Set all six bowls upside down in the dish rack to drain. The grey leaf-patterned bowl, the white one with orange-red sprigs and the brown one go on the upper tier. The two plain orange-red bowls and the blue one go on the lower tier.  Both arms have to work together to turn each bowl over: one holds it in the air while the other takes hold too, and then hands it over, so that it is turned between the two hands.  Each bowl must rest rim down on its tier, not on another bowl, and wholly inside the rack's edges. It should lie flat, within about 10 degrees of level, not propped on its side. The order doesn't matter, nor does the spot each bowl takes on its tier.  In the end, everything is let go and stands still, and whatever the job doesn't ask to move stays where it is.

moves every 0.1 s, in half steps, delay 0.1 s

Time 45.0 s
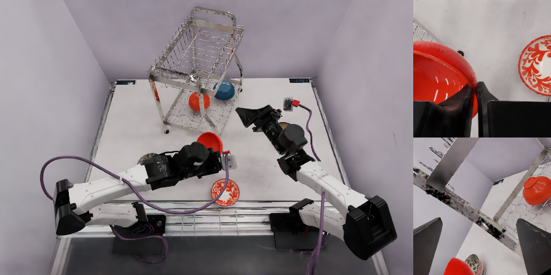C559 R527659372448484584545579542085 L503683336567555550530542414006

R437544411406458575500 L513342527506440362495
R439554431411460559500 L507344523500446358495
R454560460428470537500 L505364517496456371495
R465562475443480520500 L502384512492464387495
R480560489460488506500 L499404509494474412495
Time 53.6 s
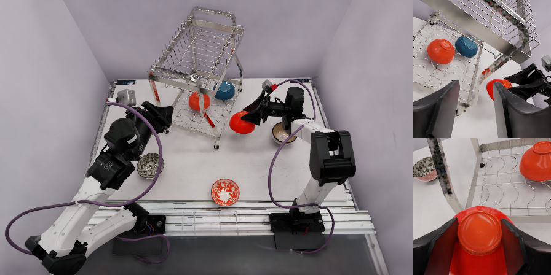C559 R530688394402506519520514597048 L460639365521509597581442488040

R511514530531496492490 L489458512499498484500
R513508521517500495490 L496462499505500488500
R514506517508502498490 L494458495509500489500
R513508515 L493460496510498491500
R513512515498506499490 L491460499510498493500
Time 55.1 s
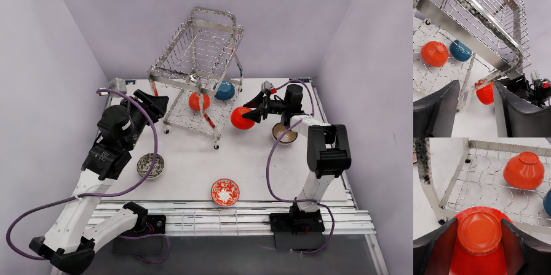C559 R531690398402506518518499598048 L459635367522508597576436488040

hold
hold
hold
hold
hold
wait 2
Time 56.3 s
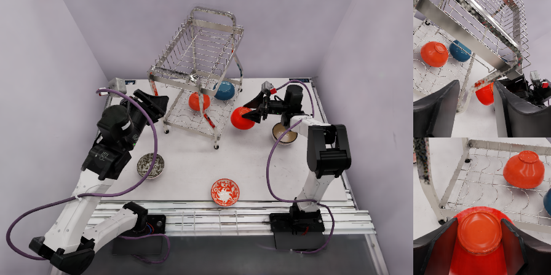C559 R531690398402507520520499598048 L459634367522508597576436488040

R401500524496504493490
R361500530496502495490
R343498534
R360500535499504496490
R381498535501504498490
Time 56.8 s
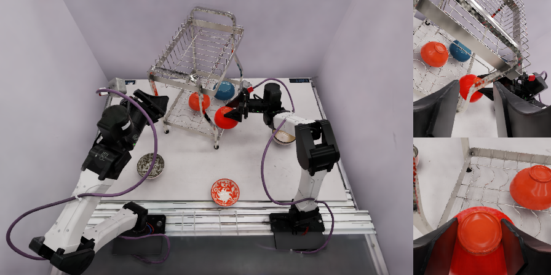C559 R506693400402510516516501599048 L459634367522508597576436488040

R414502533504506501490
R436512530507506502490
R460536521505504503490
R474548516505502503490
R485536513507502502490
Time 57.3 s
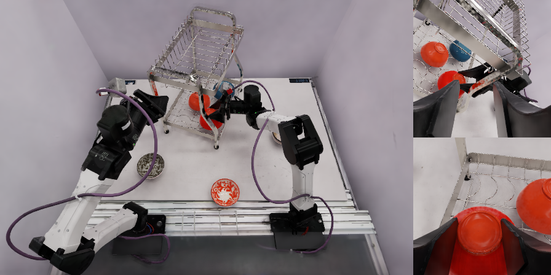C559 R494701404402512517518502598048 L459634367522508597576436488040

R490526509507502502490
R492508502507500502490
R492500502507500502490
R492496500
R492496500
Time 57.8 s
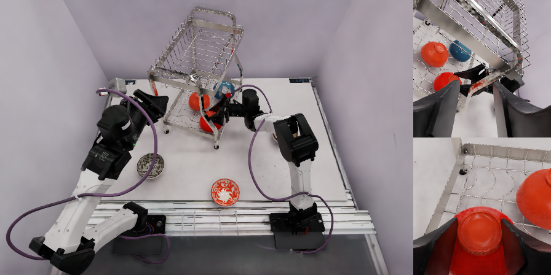C559 R494704405402512518519501598048 L459634367522508597576436488040

R492496500
R492498500
R492498500
R494498500
R496498499
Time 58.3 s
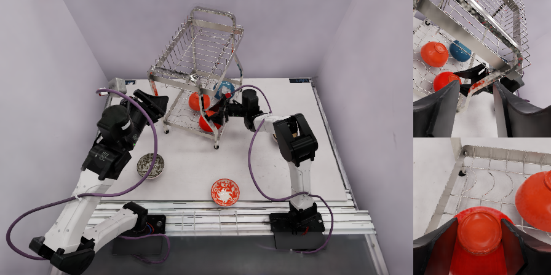C559 R493704404402511518518500598048 L459634367522508597576436488040

hold
hold
hold
R500492500501500502522
R502486499502500501522
R503472497502498501519
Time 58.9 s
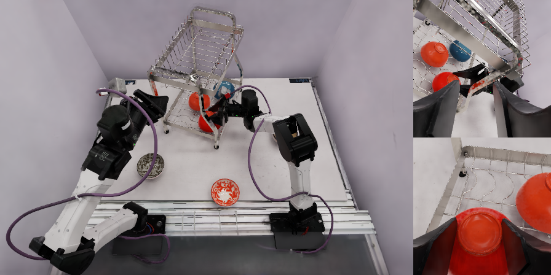C559 R493704405402510518518499598068 L459634367522508597576436488040

R509460495
R516436491
R523410487502496501500
R552400480505496503500
R576402475507496502500
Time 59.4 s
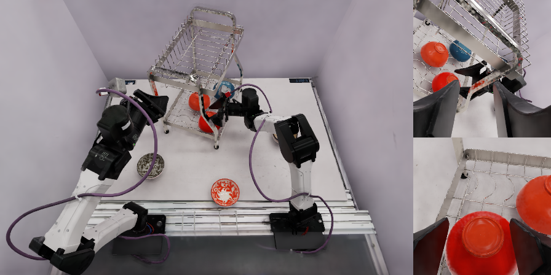C559 R494698403402510518518499598069 L459634367522508597576436488040

R612430461494504495500
R630464447480510489500
R614498415459516483500
R590514393444520480500
R551534367434522474500
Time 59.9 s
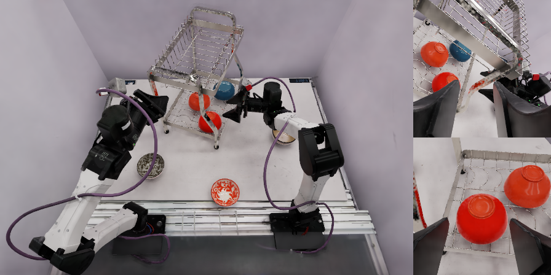C559 R515688396405516527528506596069 L459634367522508597576436488040

R525550356427524468500
R499566354431524460500
R484578352434522455500
R466588362449514449500
R459592373461506447500
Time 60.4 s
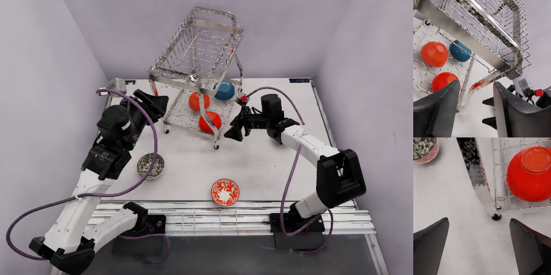C559 R511694370413542526539527588069 L459634367522508597576436488040

R446580391482496449500
R437566404500486454500
R420552424516480457500
R407546443526474461500
R386540458536470466500
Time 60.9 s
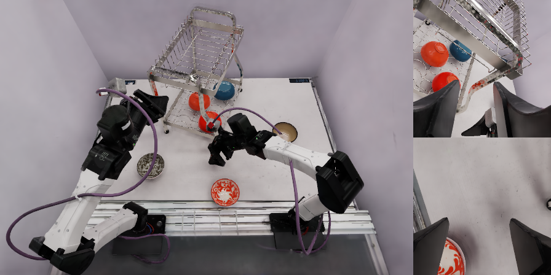C559 R493705349424564513531517593069 L459635367522508597576436488040

R376538463541468469500
R367538468544470472500
R362536473544472474500
R362536480544478478500
R365536483540482481500
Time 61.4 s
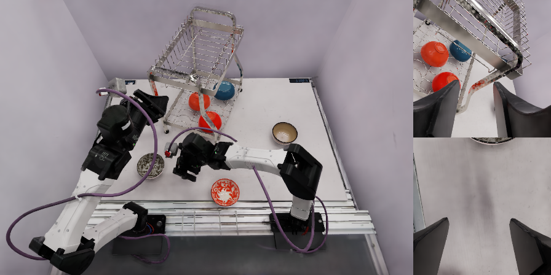C559 R462713339430571512508491599069 L459635367522508597576436488040

R383534486533486486500
R398530489528490489500
R434520495520494492500
R458512500515498493500
R487504504508500493500
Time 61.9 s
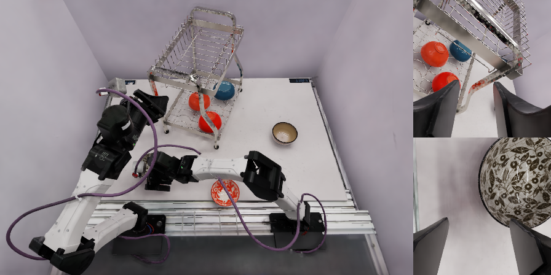C559 R440720334431571517499475597069 L459635367522508597576436488040

R499500509506502494500
R506500506504500493500
R508500506502500493500
R507502504502500493500
R507504504500500494500
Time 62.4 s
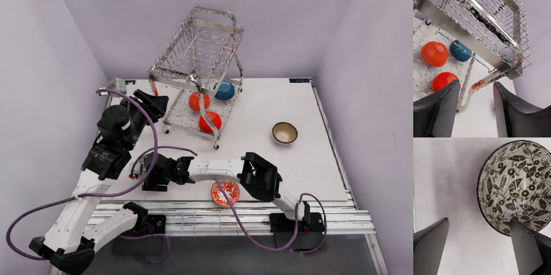C559 R439719334432571519499473596069 L459635367522508597576436488040

R507504502
R506504500
R504502501
hold
hold
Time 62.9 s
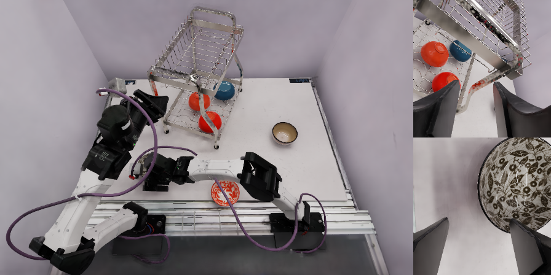C559 R440720334434572519498473596069 L459635367522508597576436488040

hold
hold
hold
R488504502500500500470
R477510501500502500470
R459524504500500500479
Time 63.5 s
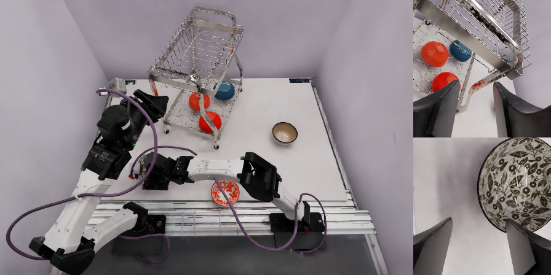C559 R438720335433572519498473596041 L459635367522508597576436488040

R449538505
R457540503
R468536499
R488520493
R493504492
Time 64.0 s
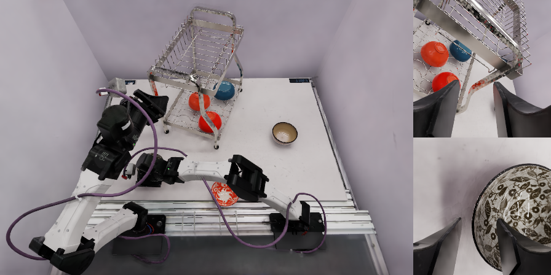C559 R430727337434573519498473596040 L459635367522508597576436488040

R498496492
R498494492
R497496490
R497494490
R498496492
R498496494
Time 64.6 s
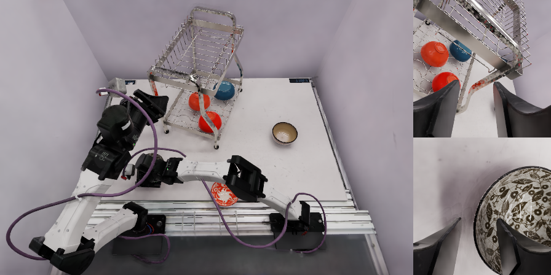C559 R430727336434573519498473596040 L459635367522508597576436488040

R499496498
R501496502
R501496502
R501496502
R501496502
R501496502
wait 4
R500496500501502502460 L500500500500500500530
R500496500501502502460 L500500500500500500530
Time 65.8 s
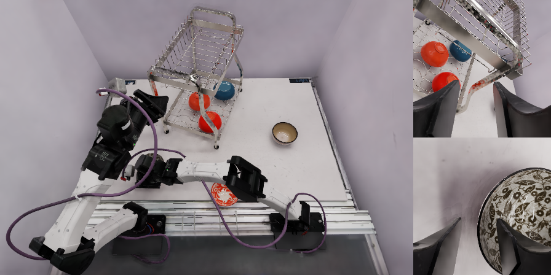C559 R430727336434573519498473596025 L459635367522508597576436488049

R501496502501500502475 L500500500500500500521
R501498502501500502495
R502494499500500500495
R502492499500500500495
R508478498
R513462496499500496495
R513398500501504504495
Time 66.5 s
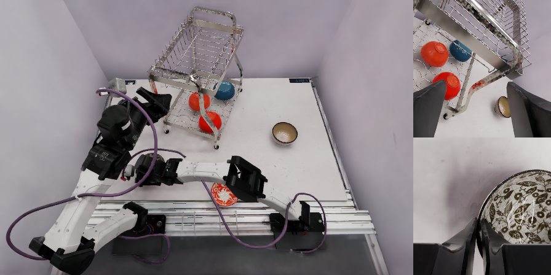C559 R430727336434573519498473596006 L459635367522508597576436488069

R512332507506508513495
R524270516514520533495
R531218526525532553495
R559228528530544564495 L501498498
R577266526531550568495 L501494498502500499500
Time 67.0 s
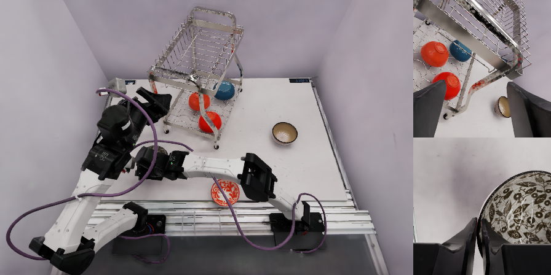C559 R438699337431566530511469594006 L459635367522508597576436488069

R589326525526554571495 L493490496507500496500
R592364526523556575495 L482486497512500492500
R597374529520558584495 L467502508515494481500
R601360528519558595495 L459520517516490472500
R606340526517556610495 L491548513511502453500
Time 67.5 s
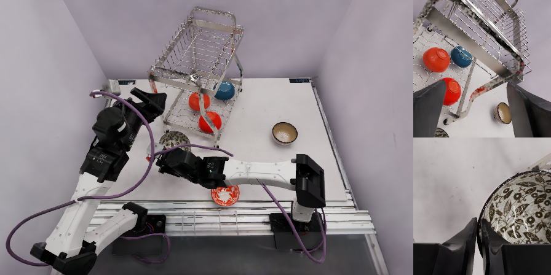C559 R461682339428538558548467581006 L453635367516503599573432490069

R613326522514556619495 L526556504506514438500
R623328519508552627495 L588568486492534419500
R632338514505546630495 L629578469478548408500
R636356508500538630495 L659566445466560402500
R639372503497532626495 L666556428457564402500
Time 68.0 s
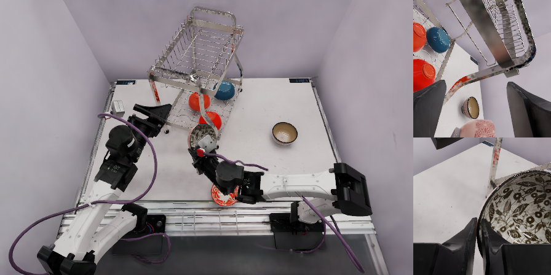C559 R482665340437497577578498563006 L462651366529502596543410490069

R619392499497522612495 L644538431453556416500
R603410495496514597495 L625534438454550431500
R568438496498508570495 L589528456462536451500
R540464494500502546495 L565526465470526465500
R517476493502498527495 L537514476483516478500
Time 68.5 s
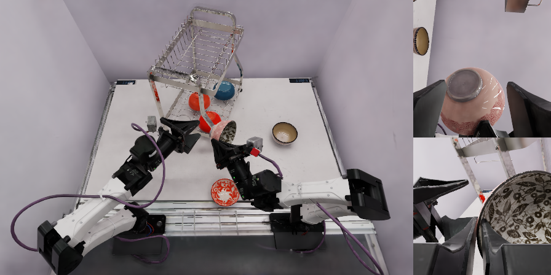C559 R503653341461469587575544550006 L488660355560509579500401512069

R504484493503496516495 L522510483490510486500
R498488492503496510495 L510508491495506491500
R495490491504494507495 L508508491498506494500
R493492492504494505495 L508510491499506496500
R493492492505494503495 L508510491
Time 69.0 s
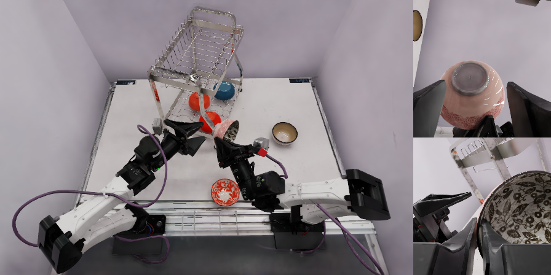C559 R505652341463468587573548549006 L490660354563509577495401516069

R491494492505494503495 L506510494
R491496492504494501495 L505504496
R490498495504496499495 L503502497
R490500495503496497495
R491502497
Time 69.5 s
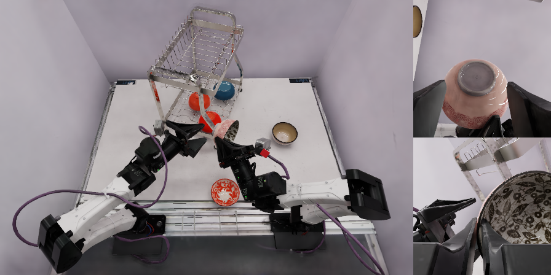C559 R504651341463466586571550550006 L491662353564509576494402516069

R493502498
R496500499
hold
hold
hold
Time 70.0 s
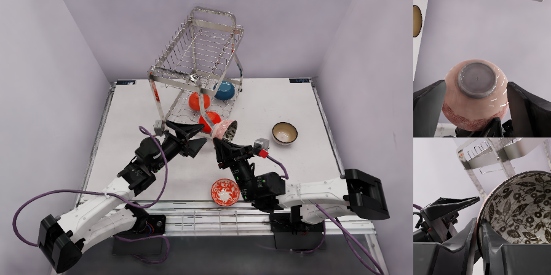C559 R504651340461465586570549552006 L491662353564509576494402516069

hold
L512496505505504503500
L523490507510508505500
L537492518513510509500
L548492527512508511500
L547480517512508507500
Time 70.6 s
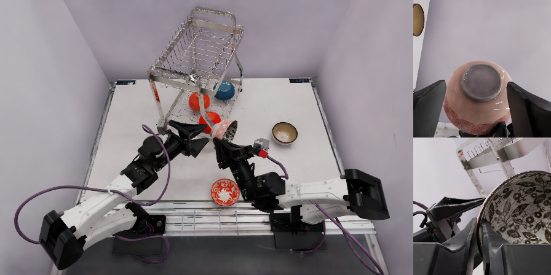C559 R504651340461466586571548552006 L495665355566512574499401517069

L540462500515508502500
L521454494516504497500
L511448495515502495500
L510448493515504495500
L510448493515506493500
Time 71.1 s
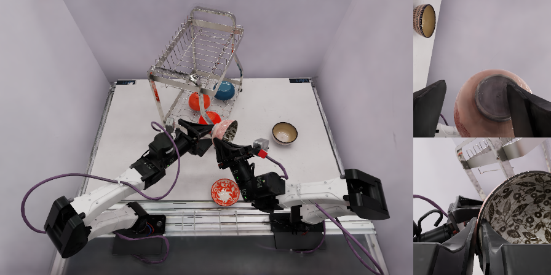C559 R504651340461466586572547551006 L499668356566515573503402518069

L510448493515506493500
L510450493515506493500
L510454493513506494500
L510466491510508497500
L509480489506508498500
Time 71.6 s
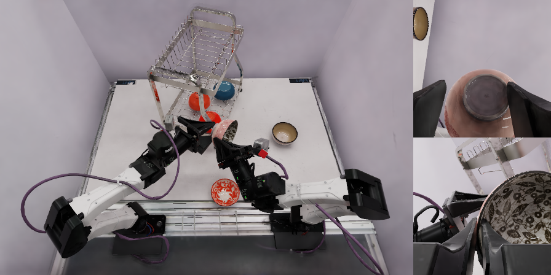C559 R504651340461466586571548551006 L501662355569509572500401512070

hold
L495508504
L495508504
L495508504
L497508503
L498508501
L498508501
L498508501
L498508501
L498508501
L498508501498498501495
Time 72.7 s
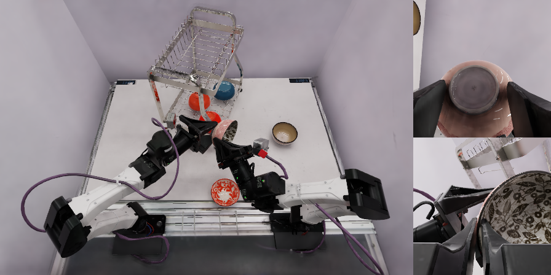C559 R504651340461466586571548551006 L501661355570508571501401510070

L498506501498498501495
L498506501498498501490
L498504501500500500490
L498504501501500502490
L500502500502500501490
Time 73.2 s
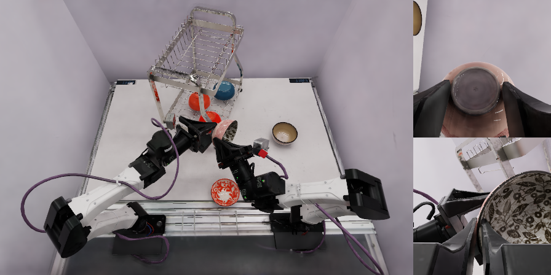C559 R504651340462466586571548551006 L500661355569509572500401512057

L501502498502500501490
L502502499502500501490
L502504499502500501490
L502502499502500501490
L502502499502500501495
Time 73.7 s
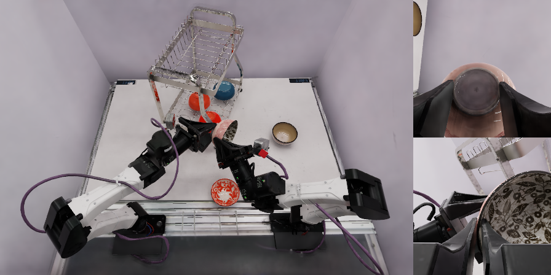C559 R504651340462466586571549551006 L500661356569509572500401512052

R499502498500500500535 L502502499502500501460
R499502498500500500535 L502502499502500501460
R504500499500500500530 L499500498502502501460
R508502500 L497486503
R522506489499506502500 L484482509503502495490
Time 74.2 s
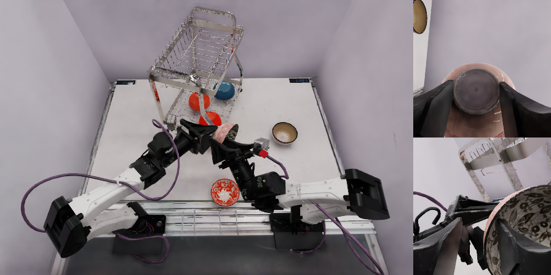C559 R503650340461465585570549552039 L501664354570510571503401511052

R535510477499510504500 L474482512502506493490
R546532452498508492500 L451472525504504493490
R556562439494510475500 L435464535506502494490
R549596447494508447500 L432428529514502491490
R539618463498506425500 L436394522522504491490
